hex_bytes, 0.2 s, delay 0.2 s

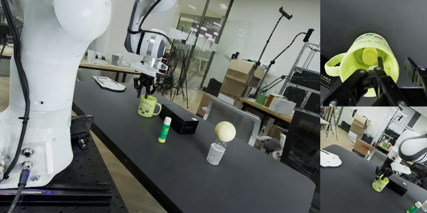R -14 311 979, 0 100 -1, -93 0 36, 35. Camera 398, 9 32 94, 96 -26 0

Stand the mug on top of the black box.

7F780180280080080093A
